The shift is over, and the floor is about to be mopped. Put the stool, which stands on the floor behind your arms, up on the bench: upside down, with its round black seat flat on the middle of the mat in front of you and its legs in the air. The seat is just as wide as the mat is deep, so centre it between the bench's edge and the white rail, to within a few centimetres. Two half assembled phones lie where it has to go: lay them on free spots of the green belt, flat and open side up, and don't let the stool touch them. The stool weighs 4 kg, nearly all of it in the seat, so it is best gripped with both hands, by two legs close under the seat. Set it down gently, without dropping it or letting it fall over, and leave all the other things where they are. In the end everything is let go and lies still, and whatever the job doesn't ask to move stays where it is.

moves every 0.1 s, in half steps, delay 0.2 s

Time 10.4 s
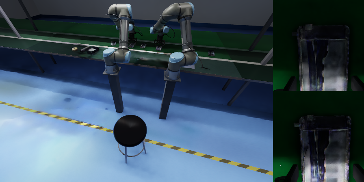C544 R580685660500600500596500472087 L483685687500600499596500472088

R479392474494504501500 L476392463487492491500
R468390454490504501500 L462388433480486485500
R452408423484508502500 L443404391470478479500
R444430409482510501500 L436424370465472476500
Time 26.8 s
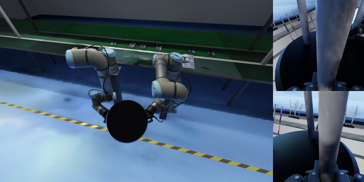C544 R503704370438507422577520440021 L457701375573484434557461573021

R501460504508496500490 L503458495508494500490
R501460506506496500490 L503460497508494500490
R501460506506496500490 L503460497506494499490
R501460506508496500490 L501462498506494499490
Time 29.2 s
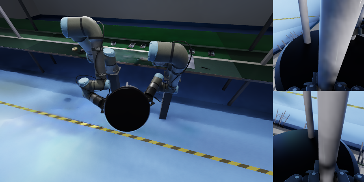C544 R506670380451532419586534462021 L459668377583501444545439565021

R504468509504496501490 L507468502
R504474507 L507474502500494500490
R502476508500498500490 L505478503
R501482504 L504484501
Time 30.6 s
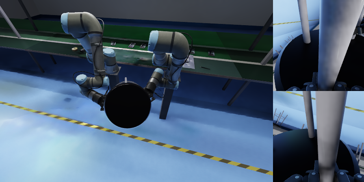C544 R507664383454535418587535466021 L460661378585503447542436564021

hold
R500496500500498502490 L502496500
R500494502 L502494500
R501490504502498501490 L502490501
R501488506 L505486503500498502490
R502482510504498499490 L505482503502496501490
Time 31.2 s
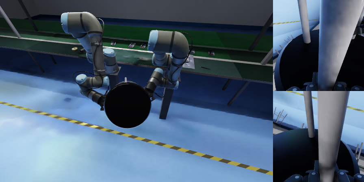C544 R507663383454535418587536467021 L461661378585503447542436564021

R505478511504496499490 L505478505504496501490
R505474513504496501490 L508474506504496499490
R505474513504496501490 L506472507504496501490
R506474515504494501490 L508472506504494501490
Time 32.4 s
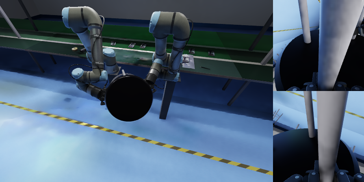C544 R509651390460540418589539476021 L464648382589508454539432563021

R506478517502496500490 L508476508
R508478515502496500490 L510474508502496501490
R508478515502494501490 L510474508502496501490
R508478515502494501490 L510476508502494501490
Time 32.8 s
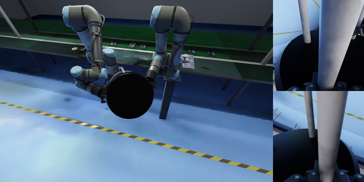C544 R511646393462541417589540479021 L465644383590509457537431563021

R506478517502494501490 L509476510500494500490
R508478516 L511476510500494502490
R508480516502496501490 L511476510
R508480516502496501490 L511476510502494501490
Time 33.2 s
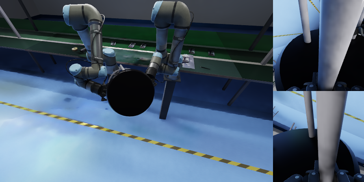C544 R512643396464542417590541482021 L467640385591510460536431563021

R506480517502494501490 L511476510
R508480516 L511478510502494501490
R508480516502494501490 L511478510
R508480516 L511478510502494501490
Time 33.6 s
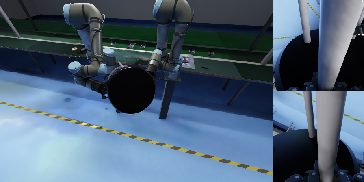C544 R513639399466543416590542485021 L468636387592512463534430563021

R508480516502494501490 L511476510
R508480516 L511478510502494501490
R508482516500494502490 L509480512
R508482516 L511480512500494502490
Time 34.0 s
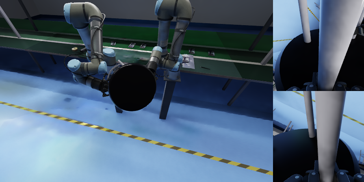C544 R515635403469544416590543489021 L470632389593513466533430563021

R508482516502494501490 L511480510
R508482516 L511480510500494500490
R506482517502494501490 L509480510502496500490
R508480515 L509480512502494501490
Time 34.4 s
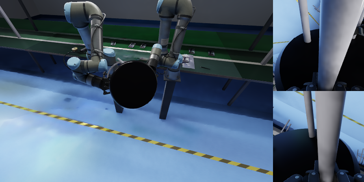C544 R516632406470544415590543491021 L472629390594514468532430564021

R508482516500494502490 L511478512
R510482514 L511478510500496502490
R508484516500496500490 L511480512500496500490
R508484516502496500490 L511482512500494502490
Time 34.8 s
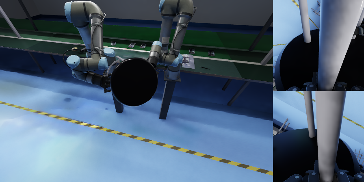C544 R517629409472545415589544494021 L474625392594515471531429564021

R506484517502494501490 L511480512
R508482516 L511480510500496502490
R508482515500496502490 L509482512
R508482516 L509484512502496501490
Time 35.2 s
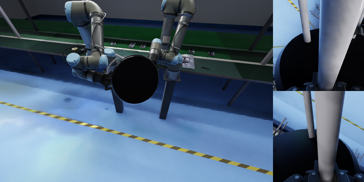C544 R518626412474546415589545497021 L475622394595516473530430564021

R508484516500496500490 L509482512502496500490
R508484516500494500490 L511482512502494501490
R508486516500494500490 L511484512
R508484515500494502490 L509482512500496502490
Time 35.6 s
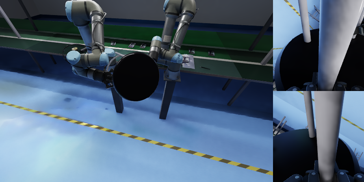C544 R520623416475545414589545499021 L477619397596516476529429564021

R508484515 L509484512
R508484516502496501490 L509484512500496500490
R508482516 L511482512500496500490
R508484516500496502490 L509484512502496501490
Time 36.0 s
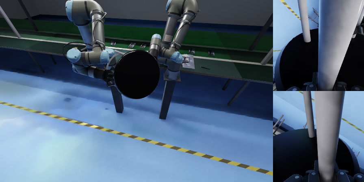C544 R521620419478546414589546502021 L479616399596517478527429565021

R508484515500496502490 L509482512500496502490
R508484516500494502490 L509484512
R508484516 L509484512500496502490
R508484516 L509484512
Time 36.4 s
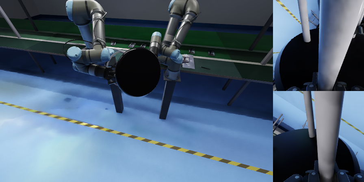C544 R522618422479546414588547504021 L481614401596518481527428565021

R508486515500496500490 L509486512502496501490
R508486516 L509486512
R506486517502494501490 L509486512502496501490
R508484516 L510486514
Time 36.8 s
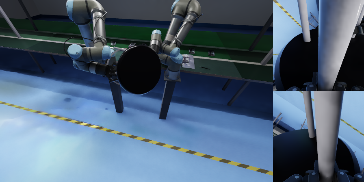C544 R524616426480547414588547506021 L482611403597519483526428565021

R508486515 L507488513
R508486515500496500490 L508488515500496502490
R508486515 L507488513
R508486515500496502490 L509488512
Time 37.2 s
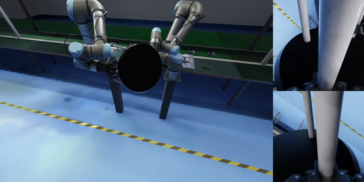C544 R525614429482548414587548508021 L484609406597520485525428565021

R508486515 L509490512502498500490
R506486515502496501490 L507490513
R506486515 L507490513504498501490
R508488515 L507488513
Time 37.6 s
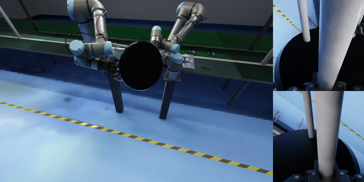C544 R526612432483548414587549510021 L486607408597521486524428565021

R508488515500496502490 L507490513502496501490
R508488515 L507490513
R508488515 L507492513502496501490
R508488515502498500490 L507492513
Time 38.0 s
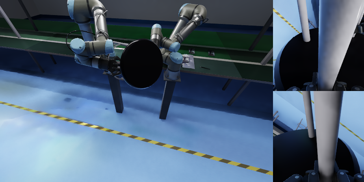C544 R527610435484549414586549512021 L487605411597521489523427564021

R507488513 L507492511
R507490513502496501490 L507490511500498502490
R507492511 L507494511
R504492509 L504494509
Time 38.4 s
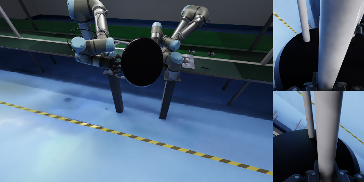C544 R528609438484550415586549513021 L488603413597522490523427564021

R506492507 L503496505
R503494503 L501498504
R502494501 L500498502
R502496500
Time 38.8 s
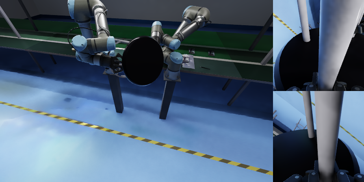C544 R529608440485550415585550514021 L489602414597523491523427564021

R502496500
R502496500
R502496500
R501496498
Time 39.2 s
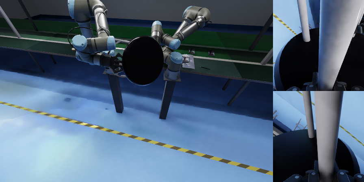C544 R529608440485550415585550514021 L489602415597523491523427564021

R501498498
R501498498
hold
R502496500 L500500502502500501490
R502496501
R503496503 L503498503
R503494505500498500490 L503496503
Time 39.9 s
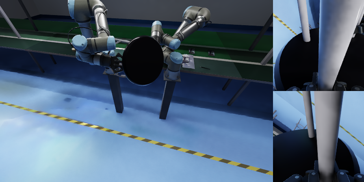C544 R529607440485550415585550514021 L489602415597523491524426563021

R504494507 L504494507
R504492509502498501490 L504494509502498501490
R507492511 L507494511
R505492513502498501490 L507494511
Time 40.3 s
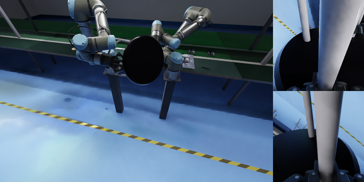C544 R529607442485550415585550515021 L490602416597524491524426563021

R506492515 L507494513502498501490
R506492515502498501490 L507494513
R505490513 L507494513
R505492513 L507494511
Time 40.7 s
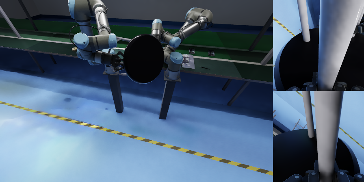C544 R530606444486552416585551517021 L491600418597525493524425562021

R505492513500498500490 L505496513502498501490
R505492513502496501490 L507494513
R505492513 L505494513
R507492513 L507494513502498501490
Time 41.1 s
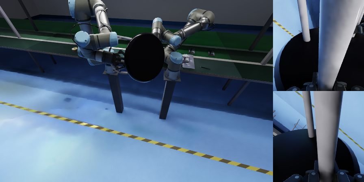C544 R531605446486552416584551518021 L492600420597525494524425562021

R507492513500500502490 L507496513
R507492513 L507494513
R505492513502498501490 L507494511502500501490
R505492513 L505496513
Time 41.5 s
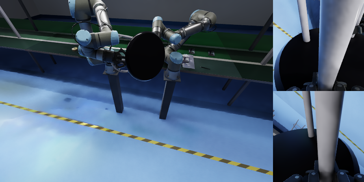C544 R532604449486553416583552519021 L493599422596526495524424561021

R505492513 L505496513502498501490
R505494513500498502490 L505496513
R505494513 L505496513502498501490
R507494513502498501490 L507494513
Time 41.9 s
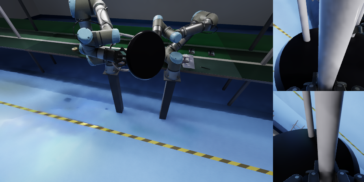C544 R533603452486554417583552520021 L494598424596527496524424560021

R507492513 L507496513503500503490
R507492513502498501490 L505496513
R505494513 L505496513503498503490
R505492513 L505494513
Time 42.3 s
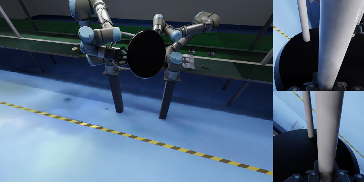C544 R534602454487555418582553522021 L496597427596528497525423560021

R507494513502498501490 L507496513
R507494513 L507496513502500501490
R505494513 L507498513
R505494513500500502490 L505498513504500501490
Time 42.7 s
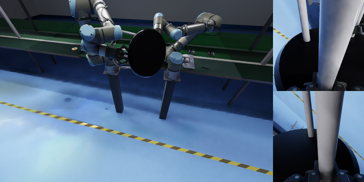C544 R535602457486556418581553523021 L497596429596529498525423559021

R505494513 L505498513502498501490
R505494513502500501490 L505498513
R505494513 L505496513503498503490
R507494513502498501490 L507494513
